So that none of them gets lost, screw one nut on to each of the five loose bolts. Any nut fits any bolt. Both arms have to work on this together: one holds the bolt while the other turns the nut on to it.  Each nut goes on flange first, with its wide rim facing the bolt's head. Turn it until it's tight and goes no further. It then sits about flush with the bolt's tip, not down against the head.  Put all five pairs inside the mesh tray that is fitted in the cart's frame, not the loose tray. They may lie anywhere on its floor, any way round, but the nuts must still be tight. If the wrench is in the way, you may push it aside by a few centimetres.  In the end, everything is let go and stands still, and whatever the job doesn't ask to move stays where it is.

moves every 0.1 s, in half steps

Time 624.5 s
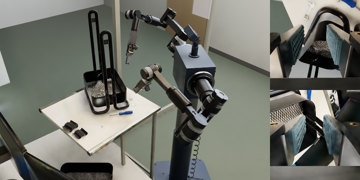C534 R486740681481574436523439424025 L502763632471579554426517435031

L468524497486508502500
L456536500479512503500
L448548501474516501500
L446558506471520499500
L450568511469522498500
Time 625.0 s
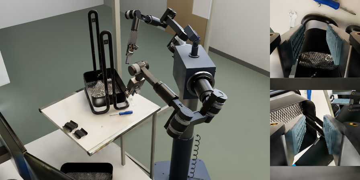C534 R486740681481574436523439424025 L489775632476589539417502444031

L457574517466524497500
L466576522465524496500
L478578525467524495500
L492574527469524494500
L504568524473522492500
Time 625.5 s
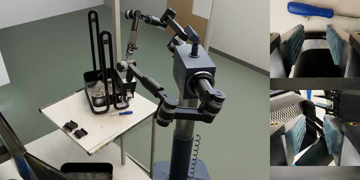C534 R486740681481574436523439424025 L482794637486598515407492465031

L513562525476520491500
L516550521481518491500
L516536517484514494500
L513520510492508497500
L506506504
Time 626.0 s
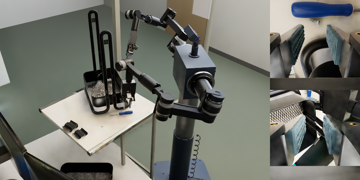C534 R486740681481574436523439424025 L485804641492600503403493478031

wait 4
L500502500
L500504500
L499506498
L499506498
L500504500
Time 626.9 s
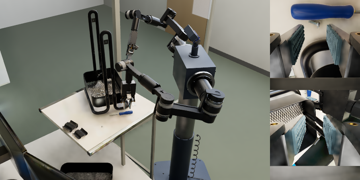C534 R486740681481574436523439424025 L485805640493600503403493478031

L502504499
L499506498
L499506498
L499504498501500497500
L500504500
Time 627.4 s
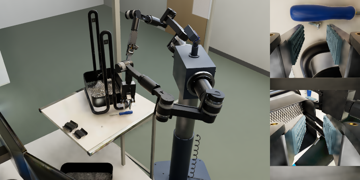C534 R486740681481574436523439424025 L485806640493600503403494478031

L500504500
L500504500
L500506500
L500506500
L500504500
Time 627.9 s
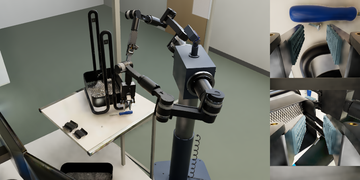C534 R486740681481574436523439424025 L485807640494600503403495478031

L500504500
L500506500
L500506500
L500504500
L500504500
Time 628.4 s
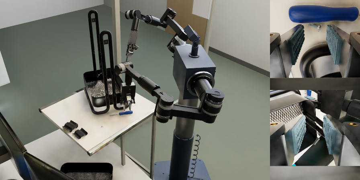C534 R486740681481574436523439424025 L485809640494600503402495479031

L500506500
L500506500
L500506500
L500504500
L500504500
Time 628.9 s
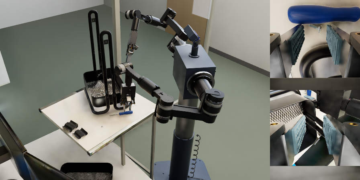C534 R486740681481574436523439424025 L485810640494600503402495479031

L500506500
L500506500
L500504500
L500504500
L500506500
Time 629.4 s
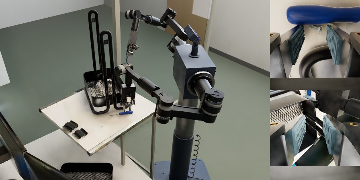C534 R486740681481574436523439424025 L485811640494600503402495479031

L500506500
L500504500
L500504500
hold
L500504500
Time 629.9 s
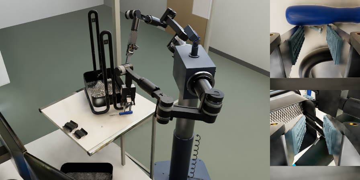C534 R486740681481574436523439424025 L485812640494600503402495479031

L500504500
L500504500
L498504501
L498504501
L500500500
L500500500
L500500500
L500498500
L500496500
hold
L500500500500500500468
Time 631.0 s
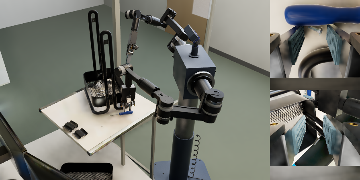C534 R486740681481574436523439424025 L485813640494600503403495478032

L500500500500500500468
L500500500500500500480
L500500500500500500481
L500500500500500500481
hold
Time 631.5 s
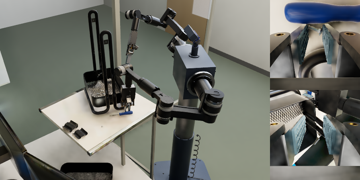C534 R486740681481574436523439424025 L485813640494600503403495478020

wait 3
L505490502
L512480503
L520484506
L522494506
L521498504
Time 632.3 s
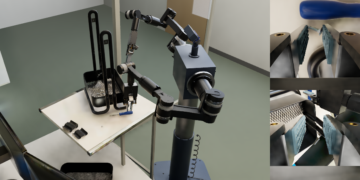C534 R486740681481574436523439424025 L489810641494600503402494478020

L519498505
L518500505
L515500504
L514498502
L512498501
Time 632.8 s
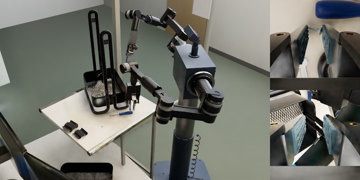C534 R486740681481574436523439424025 L494810642494600503402495479020

L508500503
L511502504
L510504502
L507502501
L508502503
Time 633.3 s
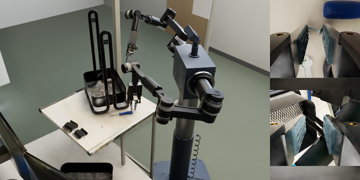C534 R486740681481574436523439424025 L496810643494600503402495479020

L507502501
L507502501
L505502502
L504502500
L504500500
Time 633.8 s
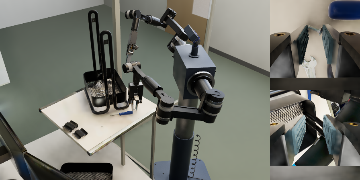C534 R486740681481574436523439424025 L498810643494600503402495479020

L504500500
L505502502
L503502503
L503502501
L504502500
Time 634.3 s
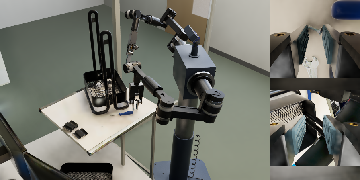C534 R486740681481574436523439424025 L499811643494600503402495479020

L505500502
L505500502
L504502500
L503502501
hold
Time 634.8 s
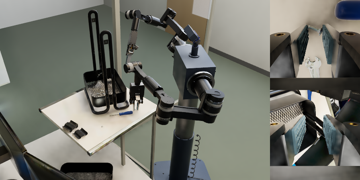C534 R486740681481574436523439424025 L500811644494600503402495479020

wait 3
L500502500
L502504499
L502504499
L500502500
L500504500
hold
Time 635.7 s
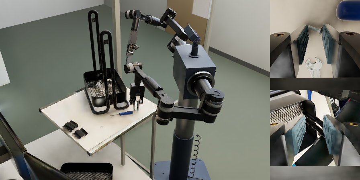C534 R486740681481574436523439424025 L500812644494600503402495479020

L500504500
hold
L500502500
L500504500
L500504500
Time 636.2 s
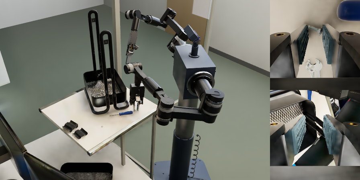C534 R486740681481574436523439424025 L500813644494600503402495479020

L500502500
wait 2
L500498500
L500496500
hold
L500498500500500500514
L500500500500500500513
L500500500500500500512
hold
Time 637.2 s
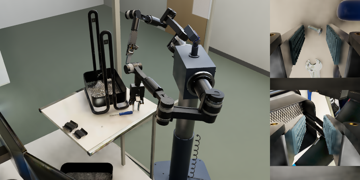C534 R486740681481574436523439424025 L500813644494600503402495479031

hold
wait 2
L500484500
L500470500
L504480498499500498491
L505494498498498496491
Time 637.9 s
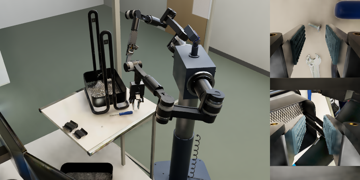C534 R486740681481574436523439424025 L500809644495600503403495478024

L505500498498498496493
L505498498
L505498498
L505500498499500498500
L504500498
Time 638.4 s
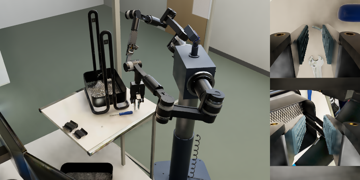C534 R486740681481574436523439424025 L502808643496600502403497477020

L504498498498500496500
L505498498
L505500498499498498500
L504500498
L504500498499500498500
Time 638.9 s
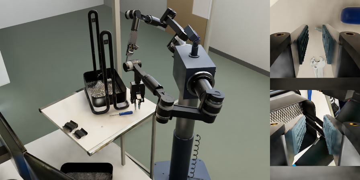C534 R486740681481574436523439424025 L503808643498600501403499477020

L505500498498500496500
L505498498
hold
L502500499498544501500
L500500500498588501500
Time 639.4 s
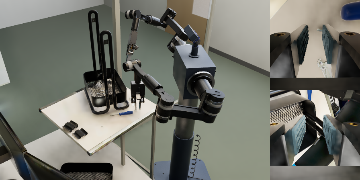C534 R486740681481574436523439424025 L504808642500600500400500501020

L501500502500596500500
L500500500500596500500
L500500500500596500500
L500500500500596500500
L500500500500598500500
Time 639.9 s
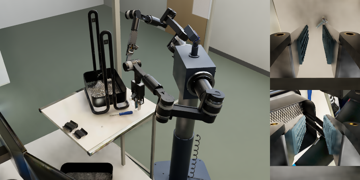C534 R486740681481574436523439424025 L504808642500600501444500583020

L500500500500598500500
L500500500500596500500
L500500500500596500500
L500500500500554500500
L500500500500508500500
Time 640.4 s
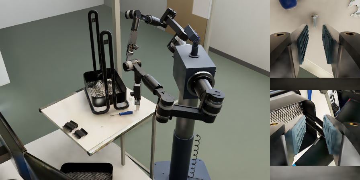C534 R486740681481574436523439424025 L505808642500600501512499599020

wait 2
L500502500
L500504500500498500500
L500504500
L500506500500498500500
L500506500
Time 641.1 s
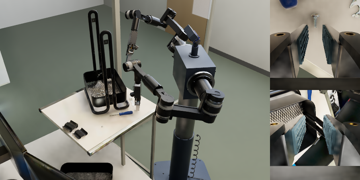C534 R486740681481574436523439424025 L505809642501600500511499599020

L500504500500498500500
L500504500
L500506500498498501500
L500506500498496501500
L500506500
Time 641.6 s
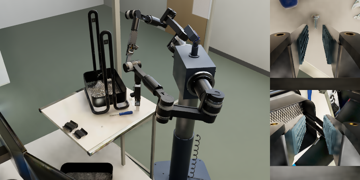C534 R486740681481574436523439424025 L504810642500600500508500600020

L500506500
L500506500
L500504500
L500504500
L500506500
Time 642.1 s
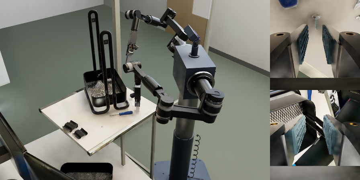C534 R486740681481574436523439424025 L504811642500600500508500600020

L500506500
L500504500
L500504500
L500504500
L500504500
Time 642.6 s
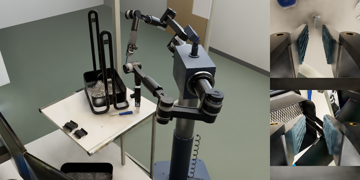C534 R486740681481574436523439424025 L505812642500600500508500600020

L500504500
L501504502
L500504500
L500504500
L500504500
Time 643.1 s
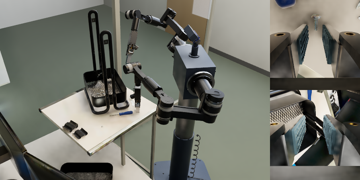C534 R486740681481574436523439424025 L505813642500600500508500600020

L500504500
L500500500
hold
hold
L500498500
L500496500
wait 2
L500500500500500500480
L500500500500500500480
L500500500500500500489
hold
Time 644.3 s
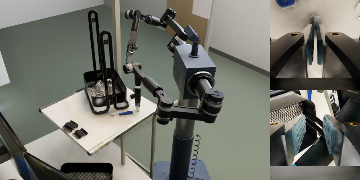C534 R486740681481574436523439424025 L504813642500600500508500600004

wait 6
L500464500
L500430500
L503428497512496497497
L508440494525492493497
L504442489529488492497
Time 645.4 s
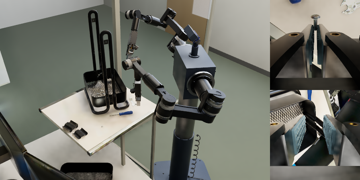C534 R486740681481574436523439424025 L506798641503599511504489599004

L504440489529488492497
L505442491527490492497
L505442491529490492497
L505442491528488490497
L505442491528488490497
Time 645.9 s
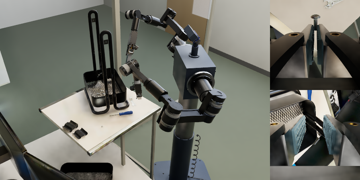C534 R486740681481574436523439424025 L508782639509592538492463593004

L505442491529490492497
L504442489527490492497
L501466493515492495497
L499490498
hold
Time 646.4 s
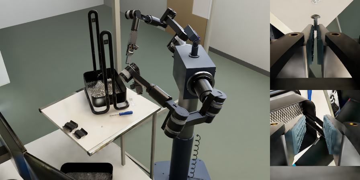C534 R486740681481574436523439424025 L509773638511585552485450585004

hold
R501508488497498499500
R506530460493492494500
R513558425487486486500
R523580398482484479500
R532592383478484475500
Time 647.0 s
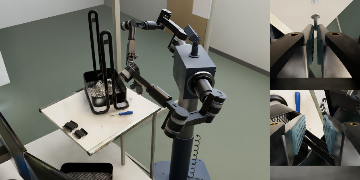C534 R488750667493569428524431431025 L509773638510585552485450585004

R540594382476486471500
R544590387475490472500
R545578404478494475500
R537560429484496479500
R525536456490498487500
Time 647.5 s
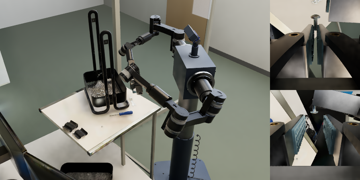C534 R499771640514552416512415449025 L509773638510585552485450585004

R509514485496500495500
hold
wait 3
R501500497
R502502495
R502504495
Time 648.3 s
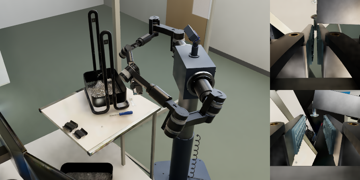C534 R500773638515550415510413451025 L509773638510585552485450585004

R503502497
R503502497
R502502495
R503502497
R503502497
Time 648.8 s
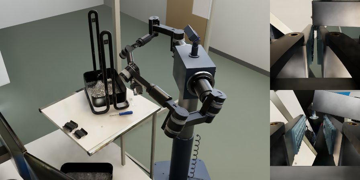C534 R500774637515550415510413451025 L509773638510585552485450585004

R502502495
R504502494
R503502497
R503502497
R503502497
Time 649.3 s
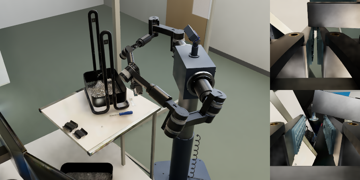C534 R501774636515550415510413451025 L509773638510585552485450585004

R503502497
R501502497500500500475
R501500497500500500475
R502500499500500500485
R500500500500500500490
